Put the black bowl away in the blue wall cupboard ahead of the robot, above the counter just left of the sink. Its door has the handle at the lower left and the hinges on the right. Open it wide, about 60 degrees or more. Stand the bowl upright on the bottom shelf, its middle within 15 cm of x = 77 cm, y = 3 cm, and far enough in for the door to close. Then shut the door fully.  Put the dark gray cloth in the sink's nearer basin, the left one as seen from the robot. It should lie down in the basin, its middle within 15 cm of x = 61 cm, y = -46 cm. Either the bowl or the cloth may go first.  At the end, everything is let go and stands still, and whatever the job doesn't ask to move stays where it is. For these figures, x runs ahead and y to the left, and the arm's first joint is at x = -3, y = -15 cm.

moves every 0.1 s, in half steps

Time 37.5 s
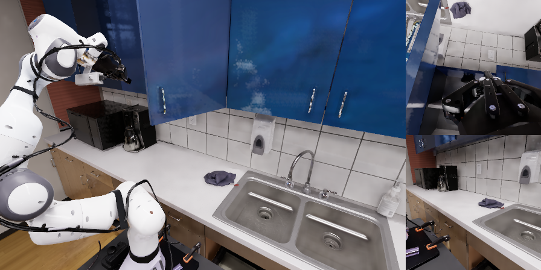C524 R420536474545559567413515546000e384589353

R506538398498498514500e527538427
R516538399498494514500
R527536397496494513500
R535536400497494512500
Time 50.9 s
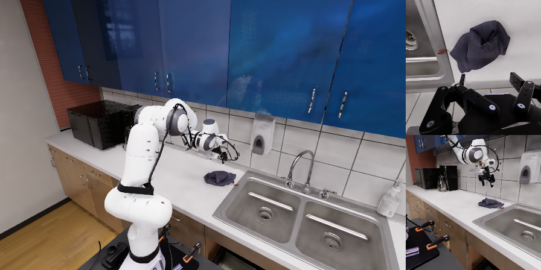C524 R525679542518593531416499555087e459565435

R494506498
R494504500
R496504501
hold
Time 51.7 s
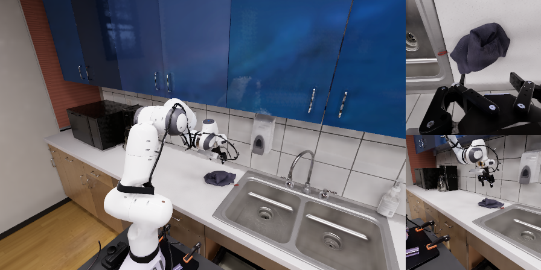C524 R524679542518594529416500554087e458565436

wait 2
R498524506
R497552512
R497576518
R497590526
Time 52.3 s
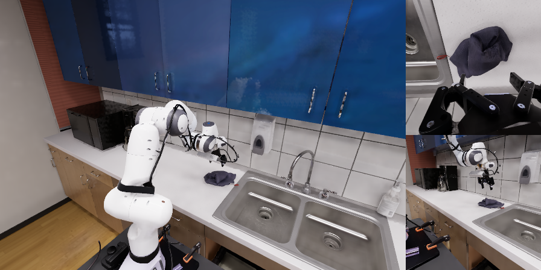C524 R524686542518595527416501554087e459568439

R499594533
R502592536506502500500
R508590538506504500500
R512588539508504500500
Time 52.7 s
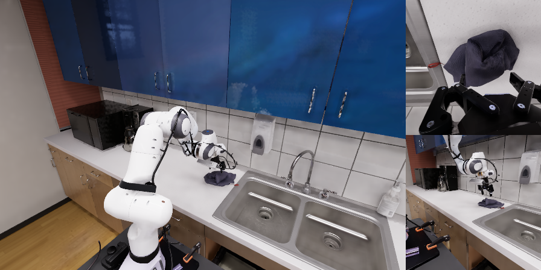C524 R523700545519595526416502554087e461575447

R515586542508502500500
R517586542508502502500
R515560535508502502460
R513534527508502502460
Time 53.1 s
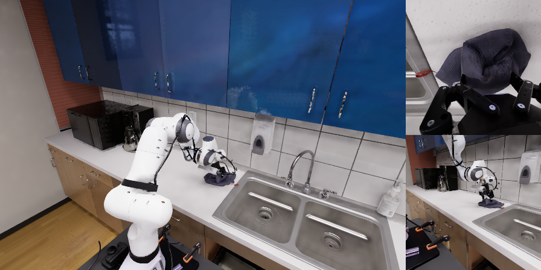C524 R525711548519595525416502555081e463582453

R509512521508500500460
R503512518508500502460e518512503
R503520513508500502460
R501526504505500504460
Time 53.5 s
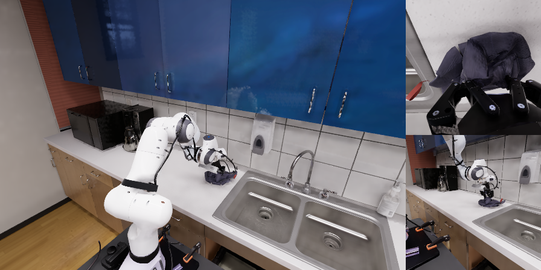C524 R526709550519594527416501555058e464582453

R501526504504500501460
R501526504504500501460
R501526504
R501526504
R501526504
R501526504
R499506502
R499484502
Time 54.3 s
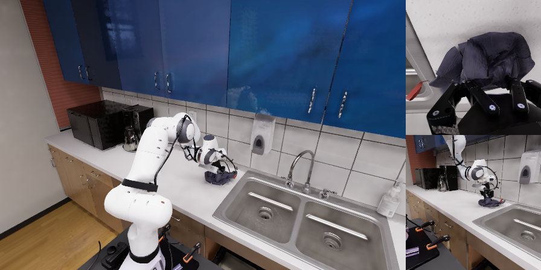C524 R526709550519594527416501555058e464582452

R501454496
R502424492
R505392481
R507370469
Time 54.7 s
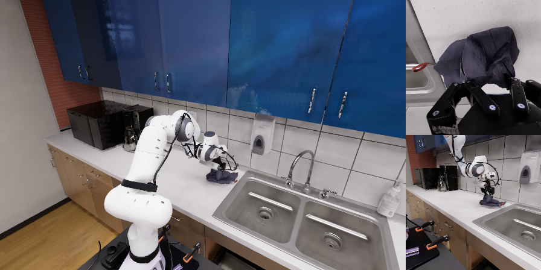C524 R527700551519594528417500555057e463578449

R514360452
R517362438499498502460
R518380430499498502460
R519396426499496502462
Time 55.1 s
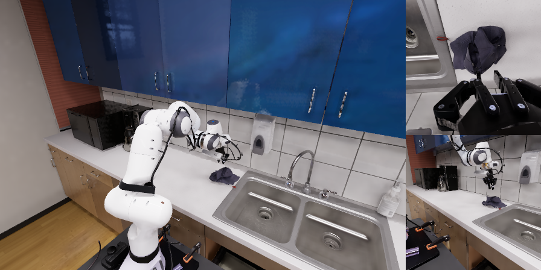C524 R532680546519594529418500557027e461570441

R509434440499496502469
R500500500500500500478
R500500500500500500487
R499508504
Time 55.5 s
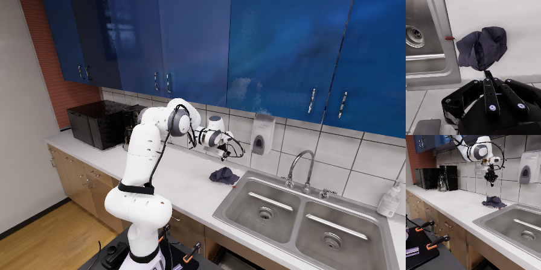C524 R533676543519594528418499557000e461567437

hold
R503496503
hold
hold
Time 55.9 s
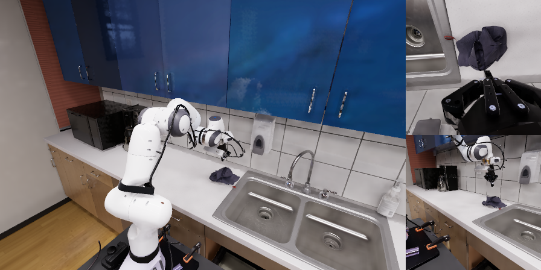C524 R533675544519594529418499557000e461567437

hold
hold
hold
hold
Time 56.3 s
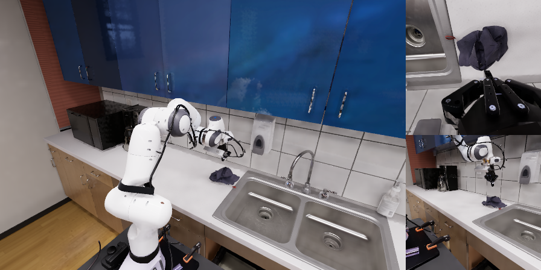C524 R534675543519594528418500557000e461567437

hold
hold
hold
hold
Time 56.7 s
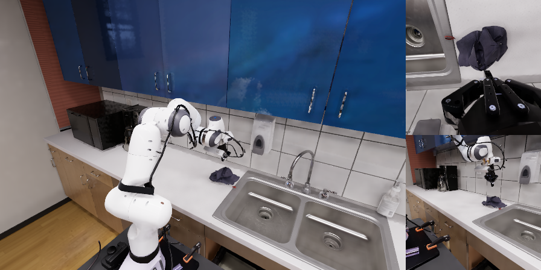C524 R534675544519594528418499557000e461567437

hold
hold
R477516508494500490540
R456530517487502480540
R438542522483502472540
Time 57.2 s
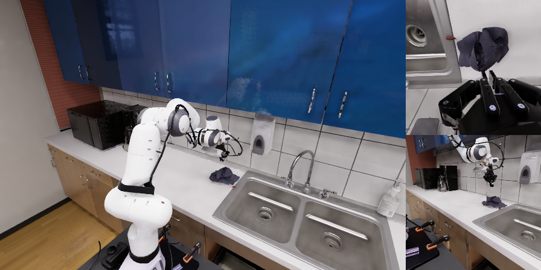C524 R531677545524594525418506557016e459567438

R433546523483502470540
R445542520487502473540
R471528508493502481540
R486518504494502484540
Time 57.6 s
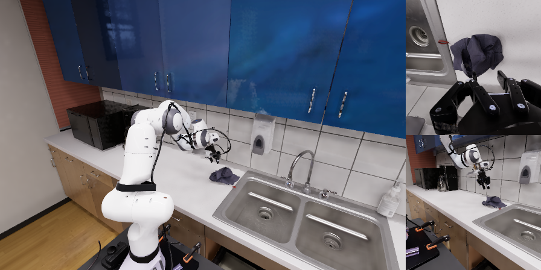C524 R521683548534592518420519556046e452570444

R494512500494500486540
R494510500494500486533
R489510503495500488524
R489510503495502488516
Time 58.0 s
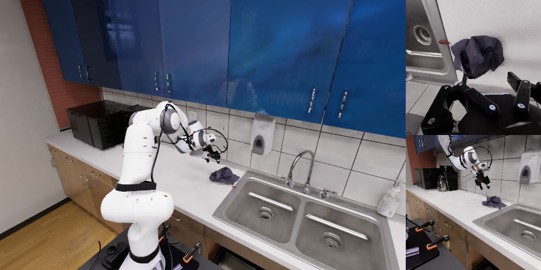C524 R519685549540590516421525556084e449571446

R489508503494502490507
R491508504494502490500
R491506504493502490500
R498502501494502490500
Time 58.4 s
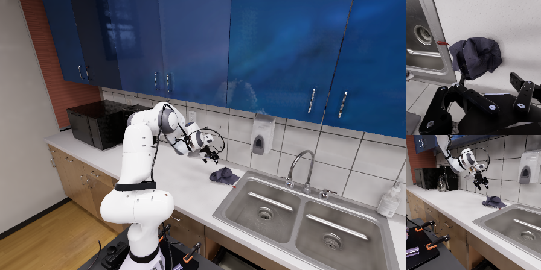C524 R516687550543589515422529555087e447572447

R502498501494502492500
R505496497495502495500
R507494496495502495500
R507494496495502495500
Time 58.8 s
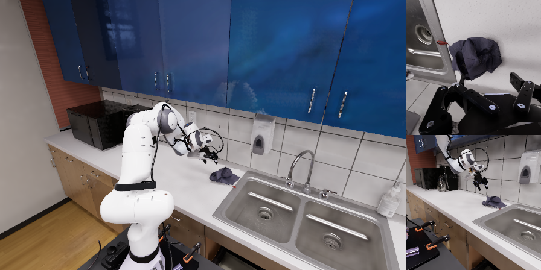C524 R516688550544589514422530555087e446573448

R505494495
R502496499
hold
hold
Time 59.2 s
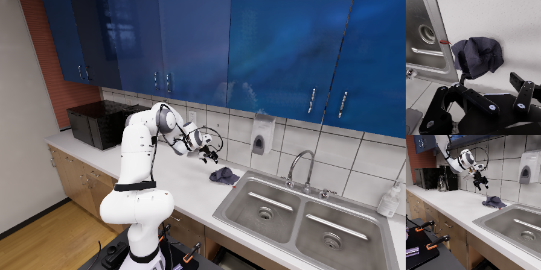C524 R516687550546588512423533555087e445573449

hold
hold
hold
hold
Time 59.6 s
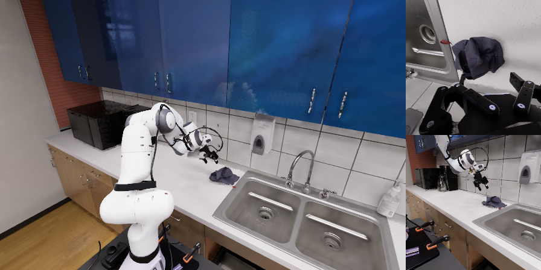C524 R517687550546588512424533555087e445573449

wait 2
R512518501506496510500
R527538506511494520500
R537558510514492525500
R544570514516490525500
R542576520515490521500
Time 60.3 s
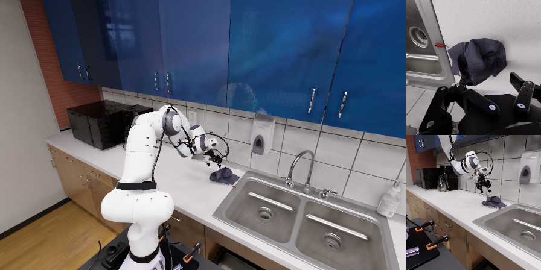C524 R522695549537591516420523556087e452576450

R534572528514490518500
R519554528511492512500
R514544531510494509500
R510538530509494507500
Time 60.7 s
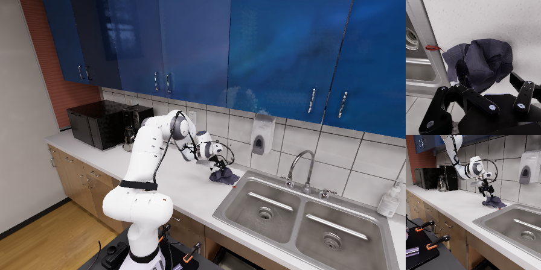C524 R526704550532593519418517555087e458581454

R509534527509494507500
R512530524507494504500
R509522521507494504500
R507518519507496504500
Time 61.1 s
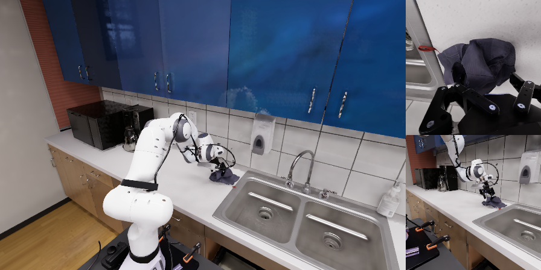C524 R528708552531593520418516554087e460584456

R505516520507496504500
R507516519507496504500
R507518519507496504500
R508520517507496504500
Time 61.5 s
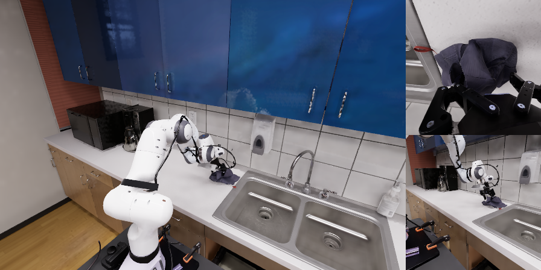C524 R528710553531593520418516554087e461586457

R506516516508496502500
R504510516508496502500
R503506513506496502500
R503506513505496504460
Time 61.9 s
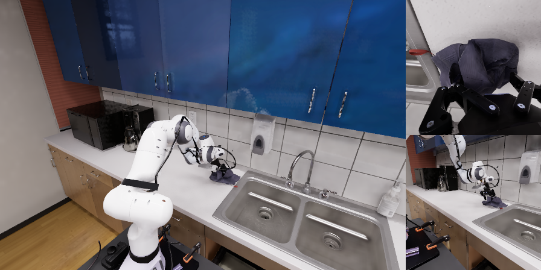C524 R529711553531593520418515554086e462587457

R503506513505496504460
R501506511505496504460
R495510509505496504460
R489514509503496503460
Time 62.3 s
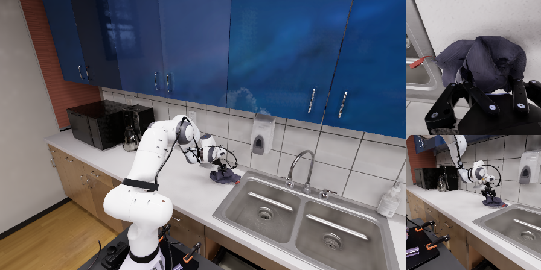C524 R531710554530593521417515554064e463587457

R485514508503496503460
R485514508503498503460
R485514508503498503460
R485514508
R485514508
R485514508
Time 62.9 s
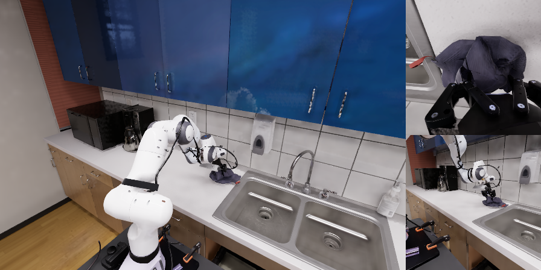C524 R531710554530593522417514554064e463587457

R485514508
R485514508
R486514506
R486514506
R486514506
R486514506
R486514506
R486514506
R486514506
R486514506
R486514506
R486514506
R486514506
R486514506
R486502504
R487490503
R487476501
R488460499
R491444495
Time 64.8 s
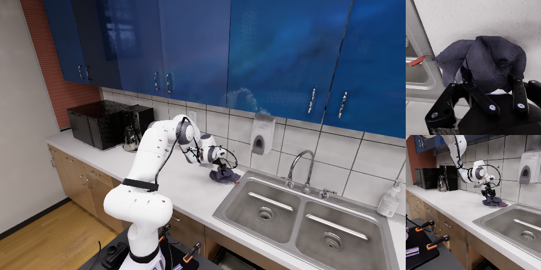C524 R530709555530593523417513554064e463587456

R493430488
R499436483
R496450478
R495466474
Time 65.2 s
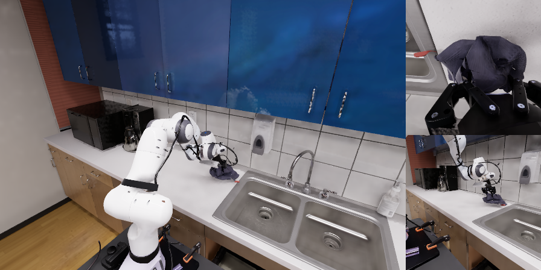C524 R531703556530592525416513553064e463584455

R493476473
R493480473
R493480473
R494480477
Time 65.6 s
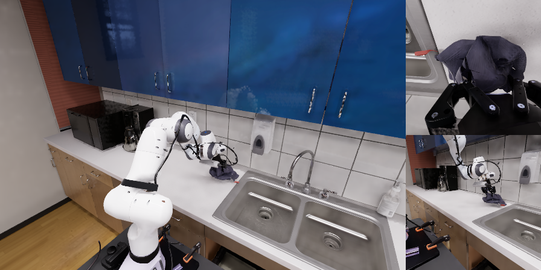C524 R530702555529593524416513553064e462583454

R497482482
R496490491
R499498496
hold
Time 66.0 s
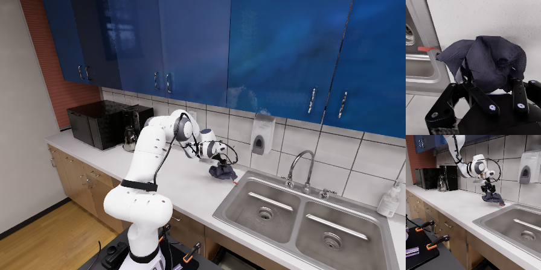C524 R530700552529593523416513553063e462580452

R501506504
R501504504
R502504507
R503504505
R505504505
R505504505
R505504505
R505504505
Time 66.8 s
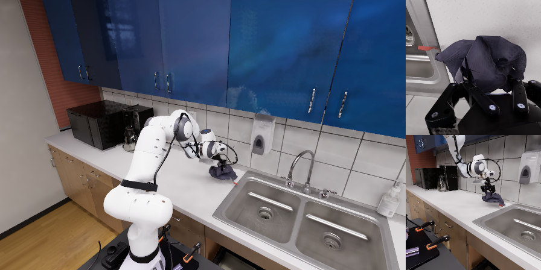C524 R529700552528593523416513553063e462580452

R503502505
R504502507
R504500507
R503500505
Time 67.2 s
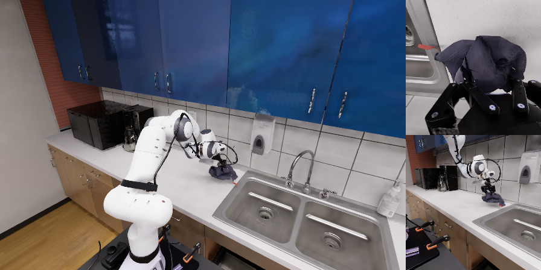C524 R530701553529593523416513553063e462581452

R503500503
hold
hold
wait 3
R504476495
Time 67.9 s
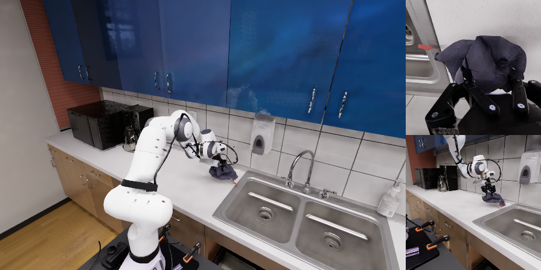C524 R530701553529593523416513553063e462581452

R510452488
R523420469
R535392450
R543390427
